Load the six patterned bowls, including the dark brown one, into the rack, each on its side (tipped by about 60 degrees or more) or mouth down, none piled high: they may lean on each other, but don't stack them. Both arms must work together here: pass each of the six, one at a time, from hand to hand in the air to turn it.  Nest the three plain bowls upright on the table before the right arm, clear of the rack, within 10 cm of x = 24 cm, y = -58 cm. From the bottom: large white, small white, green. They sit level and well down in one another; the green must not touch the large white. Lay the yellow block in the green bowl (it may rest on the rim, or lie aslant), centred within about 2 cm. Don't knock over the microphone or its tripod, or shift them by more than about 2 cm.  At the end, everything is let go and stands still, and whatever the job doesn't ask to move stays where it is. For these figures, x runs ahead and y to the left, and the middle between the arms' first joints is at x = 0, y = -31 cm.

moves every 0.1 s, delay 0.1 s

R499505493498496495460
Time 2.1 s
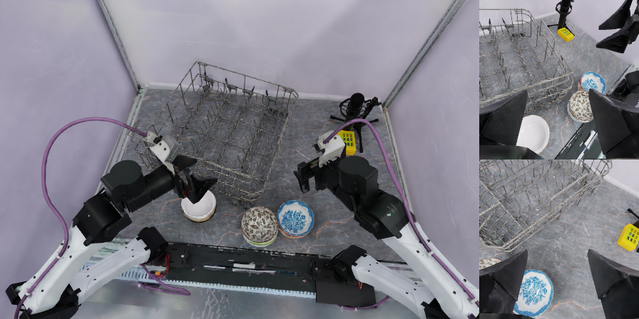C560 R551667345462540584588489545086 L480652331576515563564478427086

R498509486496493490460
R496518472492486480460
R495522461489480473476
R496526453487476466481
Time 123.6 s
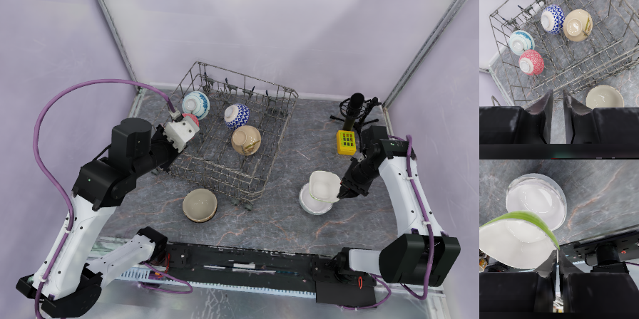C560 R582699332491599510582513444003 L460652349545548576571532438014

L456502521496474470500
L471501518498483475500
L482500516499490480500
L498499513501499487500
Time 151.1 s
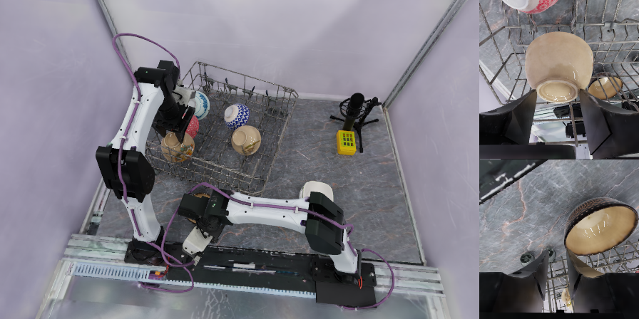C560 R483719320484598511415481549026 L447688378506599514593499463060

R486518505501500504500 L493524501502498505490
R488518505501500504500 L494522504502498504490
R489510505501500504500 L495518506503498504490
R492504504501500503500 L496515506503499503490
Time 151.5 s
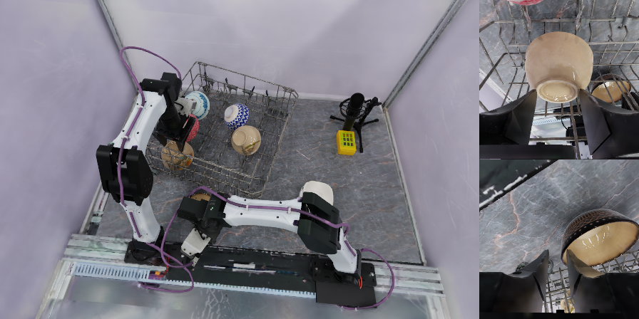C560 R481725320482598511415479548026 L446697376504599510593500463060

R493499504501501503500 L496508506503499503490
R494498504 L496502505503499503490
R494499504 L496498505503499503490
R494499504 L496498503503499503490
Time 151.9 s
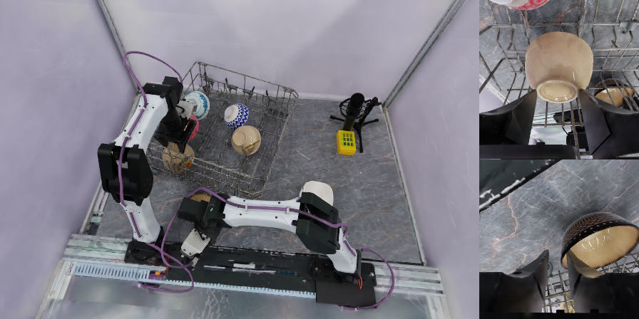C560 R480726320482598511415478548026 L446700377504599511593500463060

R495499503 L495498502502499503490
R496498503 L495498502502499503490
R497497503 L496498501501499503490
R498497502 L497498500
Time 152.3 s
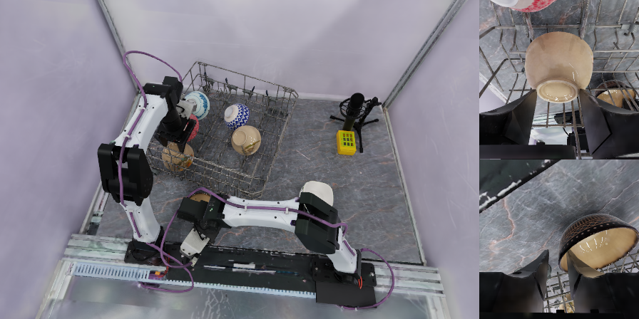C560 R479726320480597512415477548026 L445700377503599512593502464060

R498497502 L499498500
R498497501 L500498500
R499498501
hold
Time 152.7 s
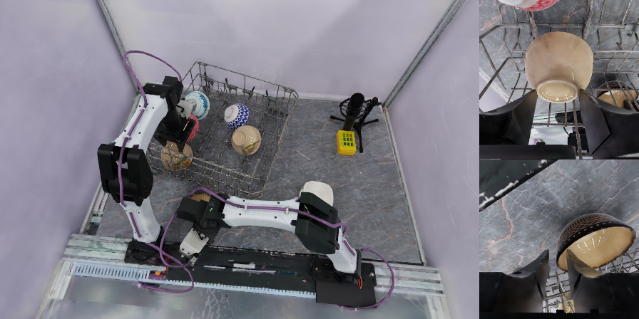C560 R478726321479597512416476548026 L445700377501599512593504464060

hold
hold
R501500500500500500474 L500499500500500499514
R501500500500500500474 L500499500500500499513
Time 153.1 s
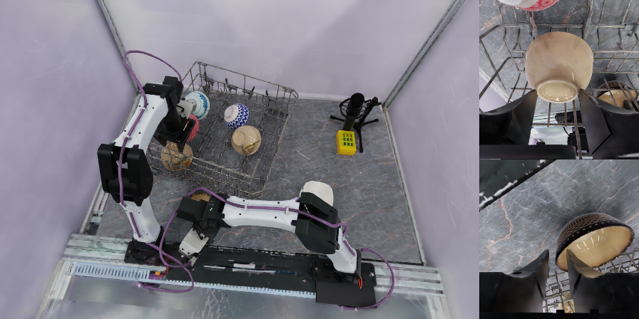C560 R478726321479597512416476548021 L445700377501599512593504464060

R501500500500500500484 L500499500501500499512
R502501498
R502501498
R502501498 L500503500
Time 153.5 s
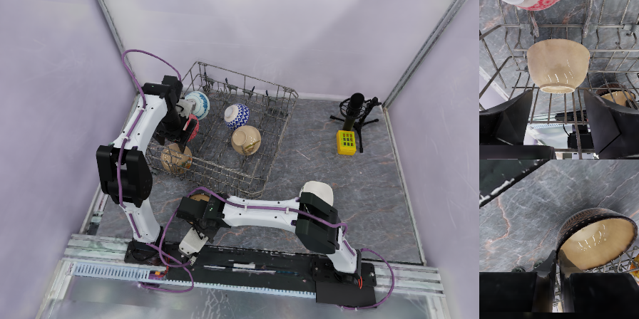C560 R478725321479597513416475548004 L445699377501599514593504464072

R502501498 L500504500
R502501499 L500504500
R502501499 L500504500
R501491496 L502493503
R500480493499499499497 L503483507501500500500
R498462489498500498497 L505469511
R496445487 L506462513503500500500
R491433478497503504497 L507459510504501498500
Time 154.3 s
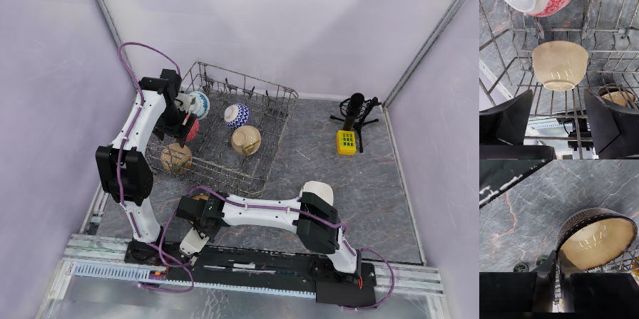C560 R479722320482598512415479548004 L445692381502598518593505465072

R494434469495505507497 L507459504506502497500
R504439454490510513497 L507451501515504491500
R510435444486515522497 L509443500524506486500
R521422448483521533497 L513435490532511481500
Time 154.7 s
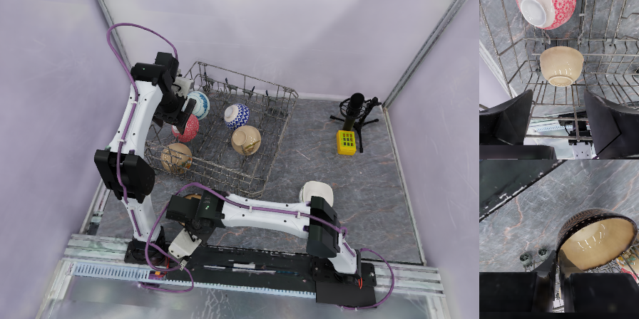C560 R477708312478597507418477553004 L447679384505596529593506464072

R527412456482524541497 L516427484540515477500
R533412480482525545497 L520440465538521476500
R536419497483524544497 L525455454535526477500
R539431511483522541497 L529471444529530479500
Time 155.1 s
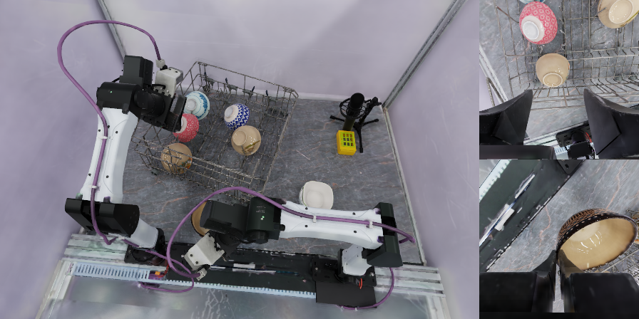C560 R494686298448585499442465574004 L450659370530575559589500454072

R542437523484521537497 L532478440526532480500
R543439526485519536497 L540480442524536478508
R544437525487516536497 L547482443522540477508
R539437525486516540497 L558484458519545474506
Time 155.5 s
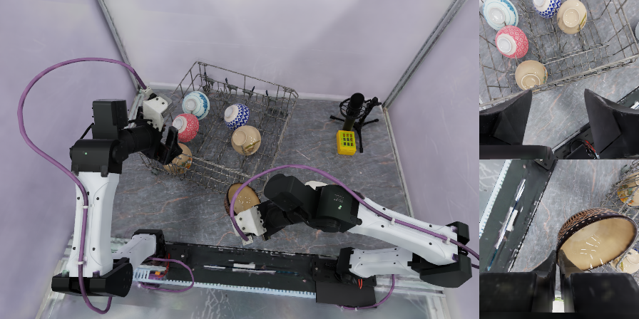C560 R511674306429570503471466589004 L456655351555555563576498435076

R533437526486515543497 L565484470517548473500
R514442527486515545497 L570486486514549472500
R498445526486514547497 L573484492513550472500
R479449523489512546497 L569480494513546473500
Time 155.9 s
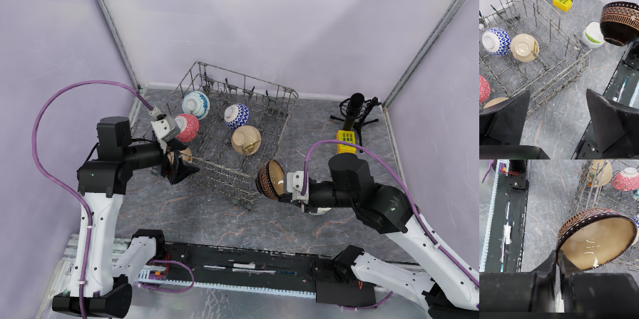C560 R527664317412545518508478597004 L474655341587532539543493410079

R471449522491511544497 L562479497511542474500
R472448520497510538497 L547480498510533478500
R476444519501509534497 L534480498509526482500
R485446514506507526497 L519481497508517488500
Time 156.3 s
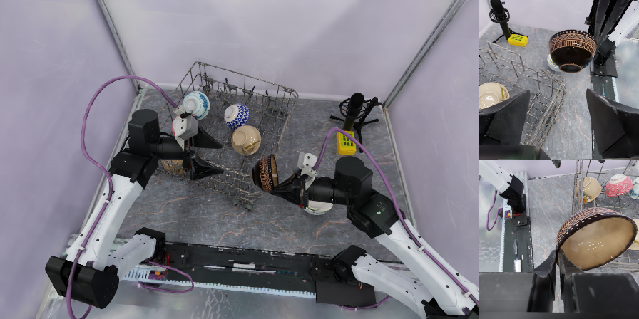C560 R521664323406523525526502597004 L492654341599509504505492400079

R490451509509504520497 L509484495507511492500
R494457506510503515497 L504490495505507496500
R496464505510502511497 L502497497502504498500
R497468504510502510497 L502501498500503499500
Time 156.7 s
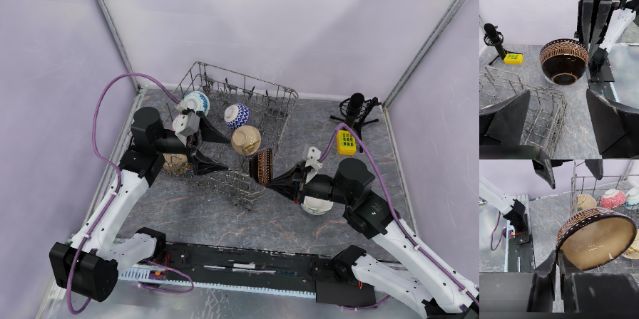C560 R519658325405512528529507595004 L495649341600501496496499400079

R497469503510501509497 L502502498499503500500
R497471503510501508497 L502503498
R498474502509501507497 L501503500
R499479501507501506497 L500503501
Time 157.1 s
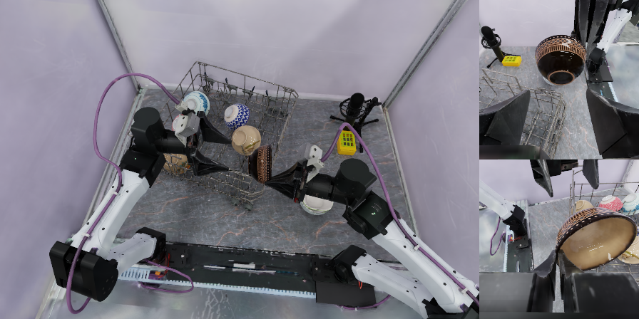C560 R518655325405508530530504595004 L496649340600501493493499400079

R500482501506500504497 L500502501
R501487501504500503497
R500493500
R500496500
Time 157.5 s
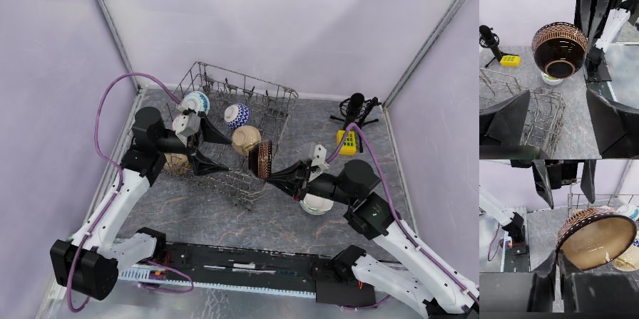C560 R518651325405502530530501595004 L496650340600501492492499400079

hold
hold
hold
R500503500
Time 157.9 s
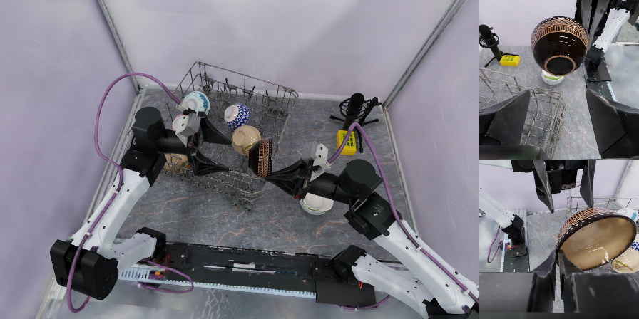C560 R518650325405501530530500595004 L496650340600501492492498400079

R500504500
R500504500
R500504500
R500504500
R500504500
R500504500 L509499499500499498500
R500504500 L518499497
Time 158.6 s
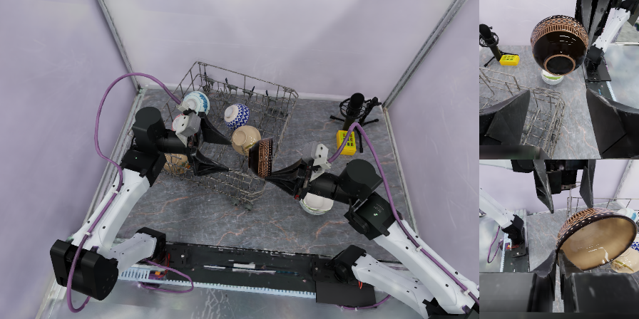C560 R518650325405501530530500595004 L496650340600501492492498400079

R500503500 L526499496500499496500
R500503501 L529497498500498495500
R500503501 L524497503500496496500
R500502501 L519495506500495497500
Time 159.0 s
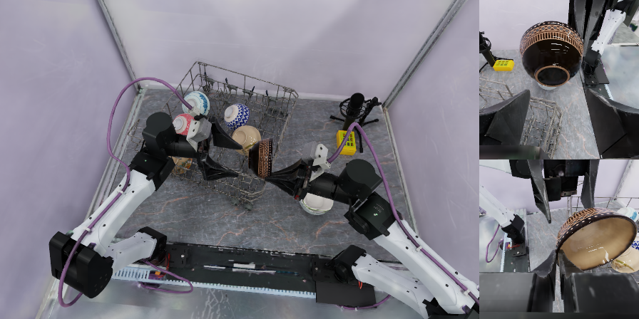C560 R518650325405502530530501595004 L504651336599499488488498401079

L514493506500495497500
L513492505500496498500
L509492504500496498500
L505491504500497498500
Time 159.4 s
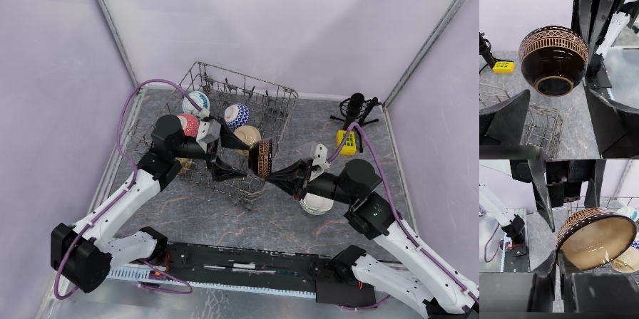C560 R518650325405502530530501595004 L508652337599499490490498401079

L502490504501497497500
L501489503501498497500
L501489503501498498500
L501490503
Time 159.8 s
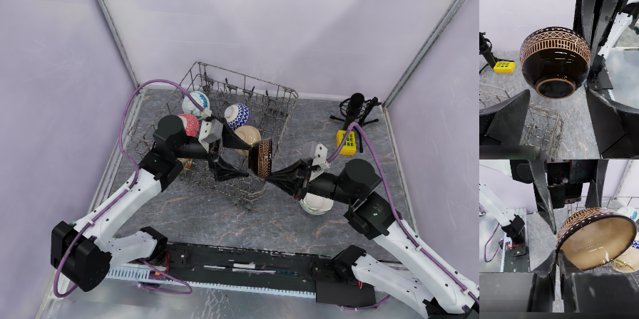C560 R518650325405502530530501595004 L509652337600498491491498400079

L500491502
L500491501
L500492500
L500494500
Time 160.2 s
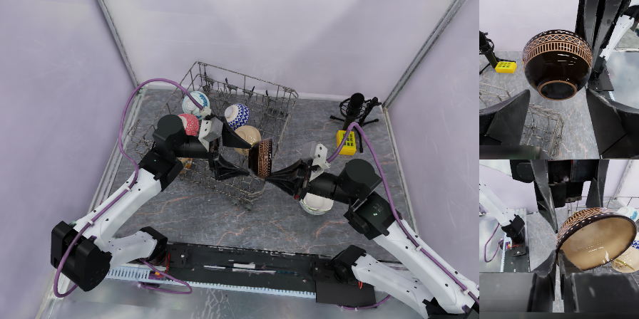C560 R518650325405502530530501595004 L509651338600498493493497400079

L500497500
hold
hold
hold
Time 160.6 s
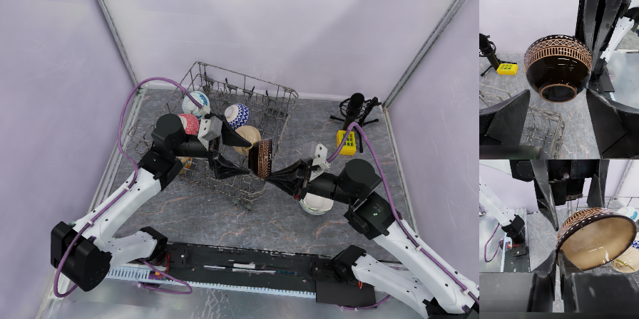C560 R518650325405502530530501595004 L509650338600497493493498400079

L500501499500500500460
L500502499500500500460
L500502499500500500460
L500502500500500500460
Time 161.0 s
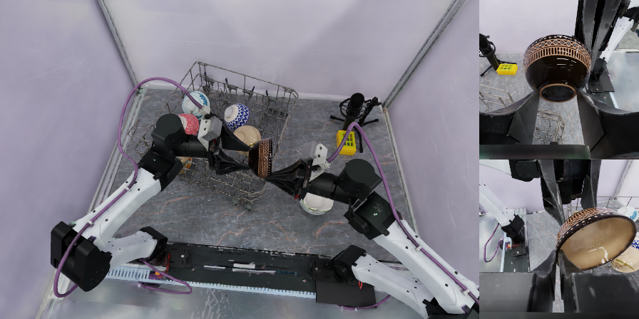C560 R518650326405502530531501595005 L509650338600497493493498400053

L500502500500500500460
L500502500500500500460
hold
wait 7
R500500499500500500523
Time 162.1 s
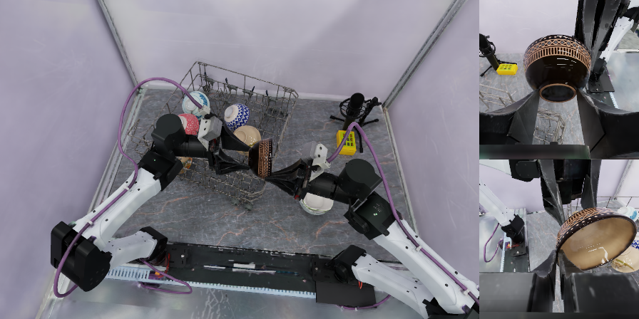C560 R518650326405502530531501595004 L509650338600497493493498400053

R500500499500500500523
R500500500500500500520
R501504501 L500498500
R501505501 L500497500
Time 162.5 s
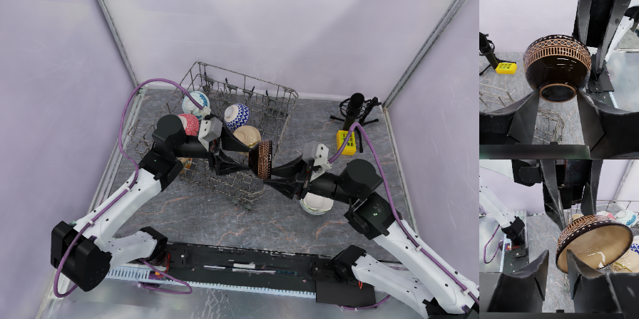C560 R518649325405500530530500595026 L509651338600497493493498400053

R501506500 L500497500
R501505501 L500497500
R501505501 L500497500
R501505501 L500497500
R511505498 L489497501501499500490
R521504495 L478498501500497501490
R533511501498505499540 L466495499498488507490
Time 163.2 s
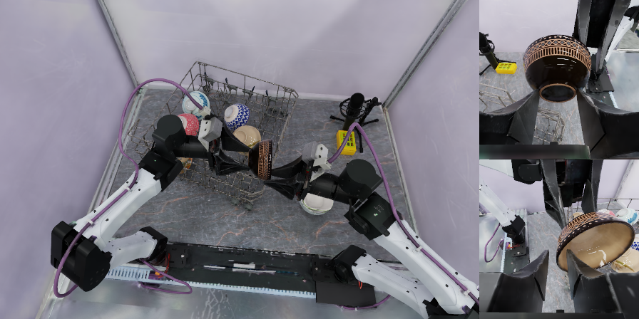C560 R519650325405501530530500595026 L508651338600497493493497400053

R540519507497508498540 L458492495497480514490
R544535520494513496540 L455491489494472521490
R547543528493517496516 L453490490493466525490
R548551535491520495511 L452502500489460529490
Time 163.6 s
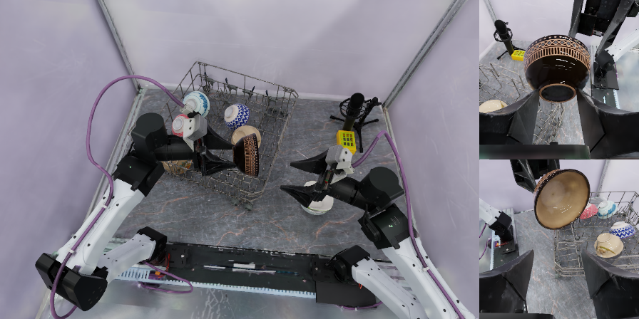C560 R533653329410501544544500590073 L497644337599506513513497401053

R550551536492521496500 L452514508484458532490
R550547536494520496500 L457521526480458533490
R550545537495521496500 L460523545478456534490
R550542538497521496500 L469525568476458532490
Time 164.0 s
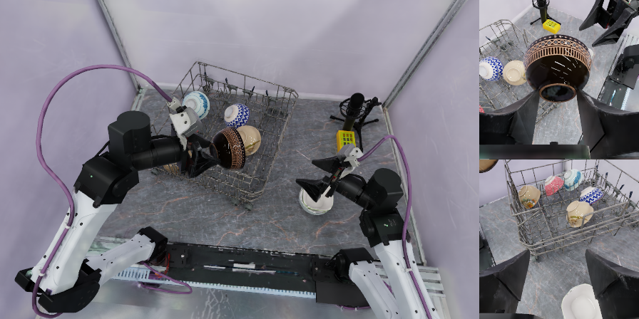C560 R550670342425511566566507574080 L486640338583532545549496413053

R550540540498521496500 L477524580475460529490
R553540543499523495500 L482529579473463526490
R556538545499524494500 L483531573473465523490
R557536547501525494500 L480549545470472522490
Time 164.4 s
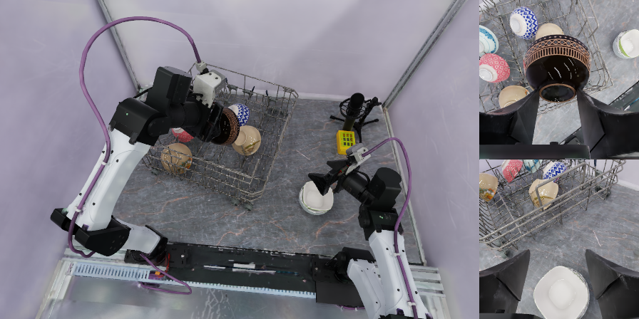C560 R566686353442520579582511557080 L483648364548567556578497437053

R560534548502527493500 L479563519467477521490
R562534548502528492500 L479573495466483519490
R563531548503528491500 L481571486467487517490
R566528549504529491500 L485554486475490512490
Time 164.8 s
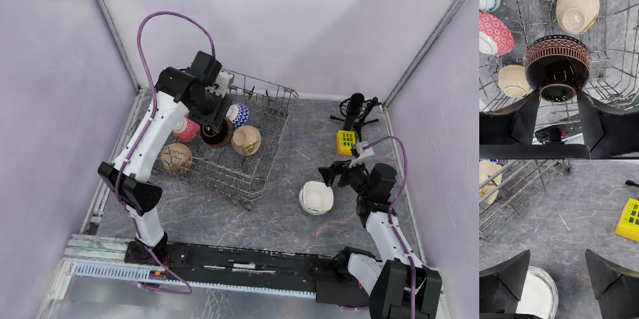C560 R582703365464531588593512534080 L481667374521590539589499455053

R567525549505529490500 L486544488479491509490
R564520547505528491500 L489527490486493506490
R562512547507527491500 L490514491491495503490
R552497542510522491500 L491506491494496502490
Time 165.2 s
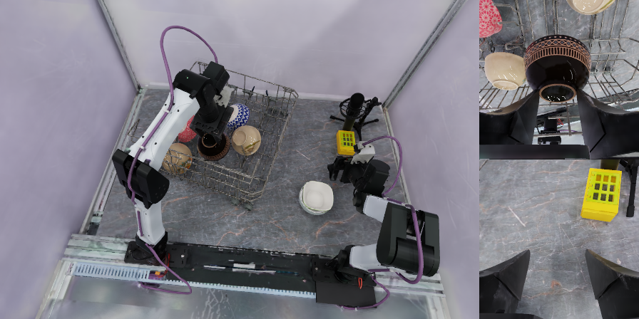C560 R598721376489541590599507509080 L479679373512596525592499460053

R543491535510518492500 L491504490494497502490
R530485524510513495500 L492503491495497502490
R521482517509509496500 L492503491495497502490
R514482512508506498500 L492503492495498502490
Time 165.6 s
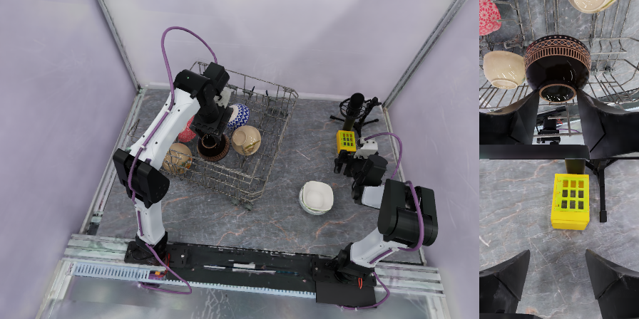C560 R607724383504540592600501495080 L479679373511597524592499461053

R511484510507504499500 L494503493496498501490
R509485509506503499500 L496502495497499501490
R509486509506503499500 L499501497
R508488508505503500500
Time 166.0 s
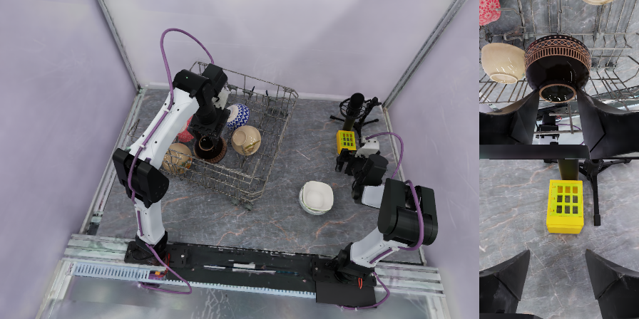C560 R609723384507537593600499493080 L477680371509598520593499464053

R505492506503502500500
R502497502 L502499501
L502499501
R499502499 L502499501
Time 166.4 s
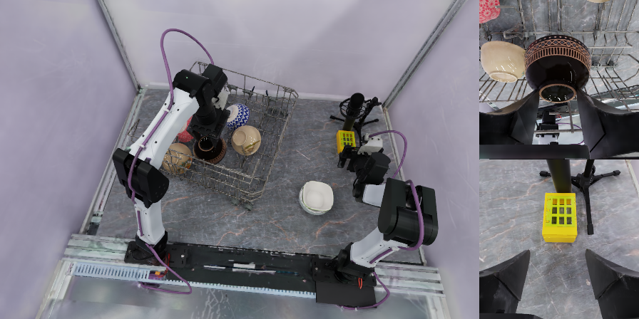C560 R610719386509533594600499491080 L476680371508598519593499464053

R499503499 L502499501
R499502499 L502499501
R499502499 L501499501
R499502499 L501499501
R499502499 L501499501
R499502499 L501499501
R499502499
R499502499
R501506507496500501500 L501509500498500501490
R503509516492501501500 L501518498494500503490
R505514526489502502500 L499531493492500504490
R504518529487502502500 L496543488490500505490
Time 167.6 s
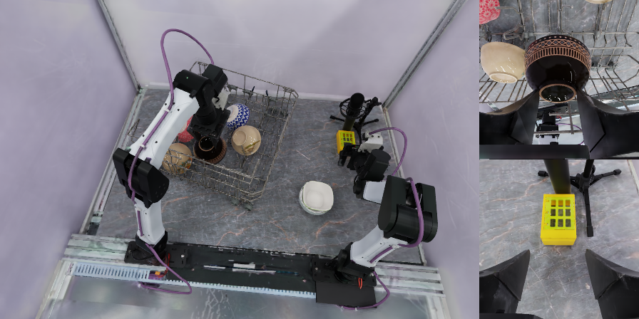C560 R612720390509536593599500490080 L477681371508598519593499464053

R502523523488501502500 L496547487491500505490
R498526518490500502500 L498539491494500503490
R495526514493500501500 L501527497
R495523516496499501500 L501522498500500499490
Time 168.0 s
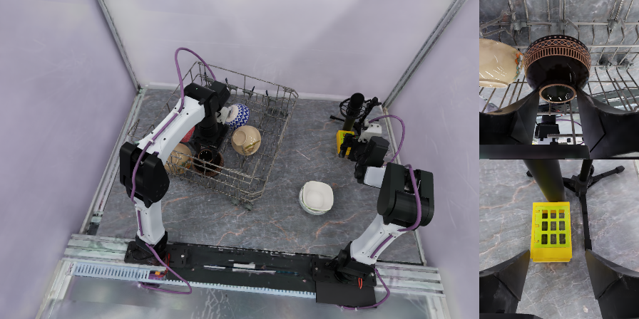C560 R615725399511544589599501487080 L475697368502600507593501464052

R495520516 L501513497
R495524513497499500500 L500505497
R494524504495499500500 L500498497
R493523497493499500500 L499497495
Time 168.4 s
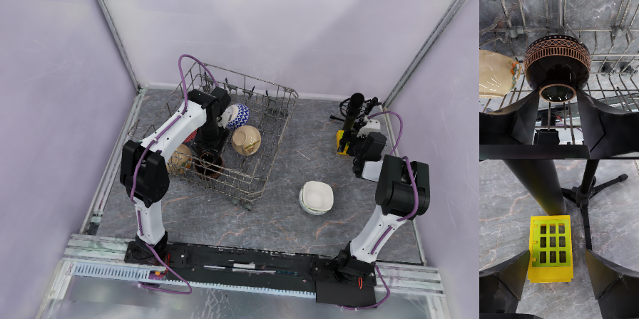C560 R616726406512540591599501487080 L476701369502600508593501464052

R492524492492499500500 L498497493
R492524491492499500500 L498497493
R492524491492499500500 L498497493
R492524491492499500500 L499498495
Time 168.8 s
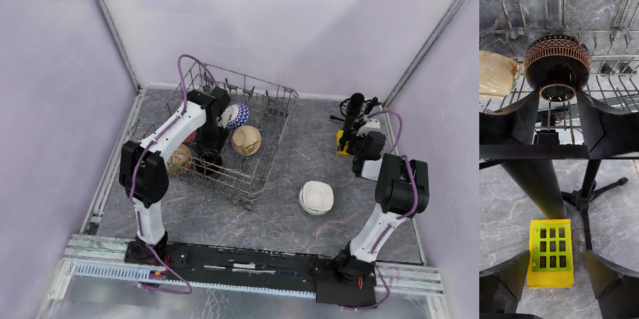C560 R616726406512540591599501487080 L475701368503600509593501464052

R492523490492499500500 L499499496
R493523490491498500500 L500501497
R494523489491498501500 L500501498
R495523489491498501500 L500501498
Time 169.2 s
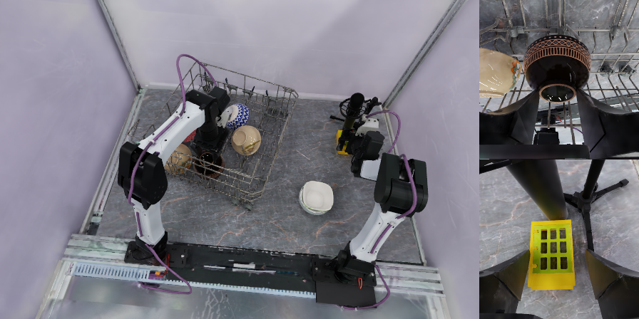C560 R615725407512539591599501486080 L475700368503600509593500464052

R496522489492498501500
R496521489492498501500
R495521489492498501500
R495521489492498501500
R496521489492498501500
R496521489492498501500
R496521489492498501500
R495521489492498501500
R495521489492498501500
R496521489492498501500
R500500500500500500500
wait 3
R497500496499499500500 L500500500500500500514
R494497493499497500500 L500500500500500500514
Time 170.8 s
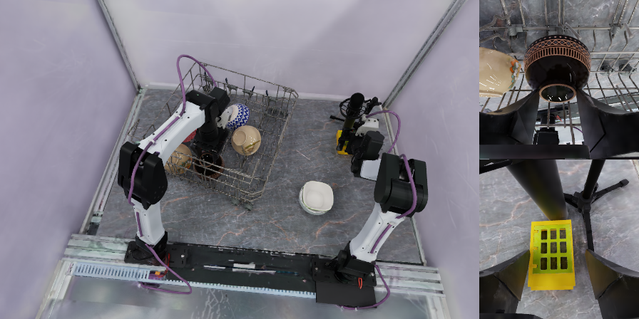C560 R615725407512539591599501487080 L475700367503600508593500464052

R491498489 L500500500500500500513
R488500485
R488504485 L502489504502500499500
R492508488 L503479507503500498500
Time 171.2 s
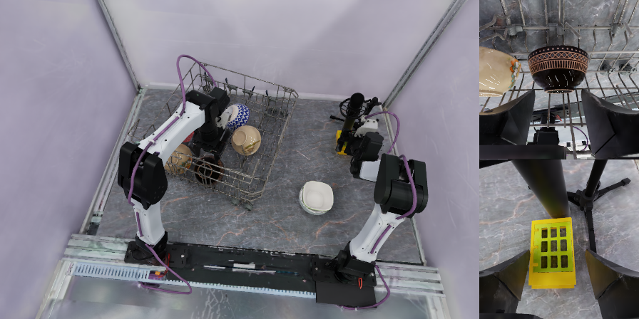C560 R613727405511541590599501488080 L475700367503600508593500464065

R498497500504499499500 L505465512506500497500
R503486510509500498500 L506456516508500496500
R503489510509500498500 L505453514511501495500
R502492508508500499500 L504454511513502495500
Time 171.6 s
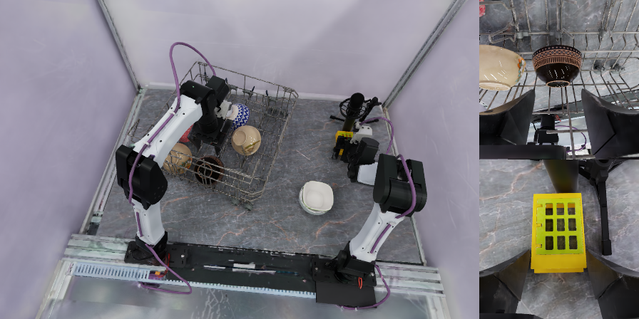C560 R612733401510546588599500489080 L477688371508598517593499464065

R501492506507500500500 L503450507521504491500
R501491504506500500500 L503439505532507487500
R500491503505500500500 L504430494540512482500
R500492502504500500500 L505429486545516479500
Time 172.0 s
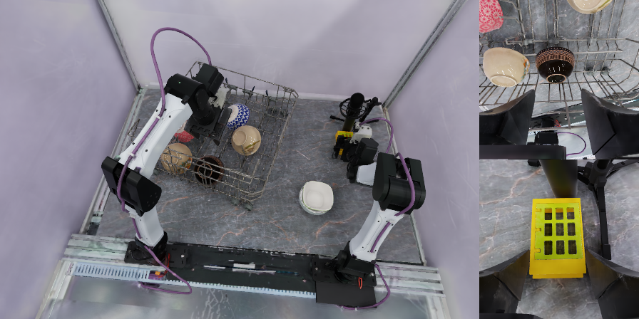C560 R612733402511543589599500488080 L477673370518592534592497461065

R500492502504499500500 L508446469540522479500
R500492502504500501500 L512461457535527480500
R500492502504500501500 L515476447528533482500
R500492502504500501500 L515482442525538483500
